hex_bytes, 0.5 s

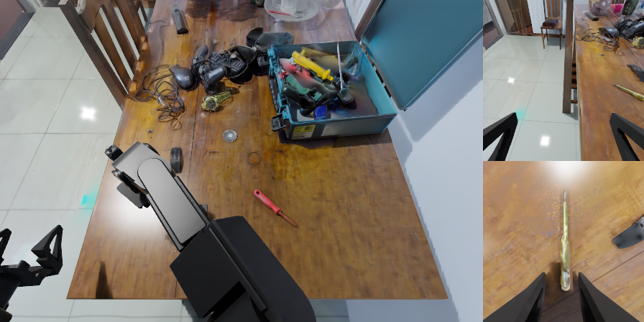R -209 551 226, -14 98 10, 59 0 80, 35. L -416 496 116, -6 35 93, 100 -1 7, 99. Base. Camera 611, 0 87 49, 100 0 0

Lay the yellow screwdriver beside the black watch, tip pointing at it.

81D7FD8BA8207D77B9A3F800800800800800800018800800800
